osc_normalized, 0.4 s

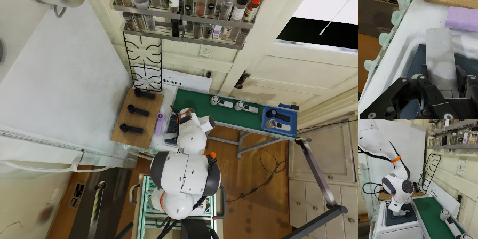R 365 64 57, -11 66 -74, 99 16 0, 39. Camera 132 -7 1152, 31 3 -95, 6 -100 -1

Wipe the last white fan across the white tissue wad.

[0.193, -0.030, -0.002, 0.005, 0.007, 0.006, 1.00]
